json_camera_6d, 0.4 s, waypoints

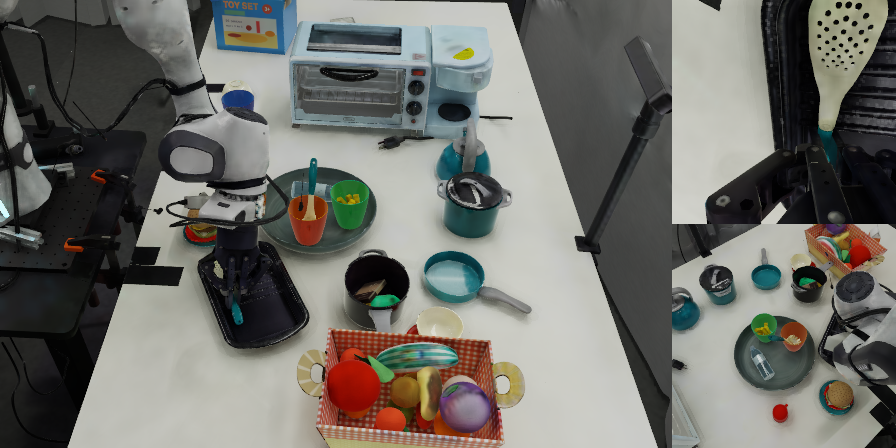R -187 138 1245, -12 93 36, 91 -4 42, 12. Camera 975, 1 -73 -68
{"arm": {"position": [-0.187, 0.138, 1.245], "rotation": [-0.406, -0.375, 0.834, 0.906, -0.045, 0.421], "gripper": 0.012}}

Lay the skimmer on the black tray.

{"arm": {"position": [-0.172, 0.145, 1.237], "rotation": [-0.370, -0.358, 0.857, 0.923, -0.037, 0.383], "gripper": 0.022}}
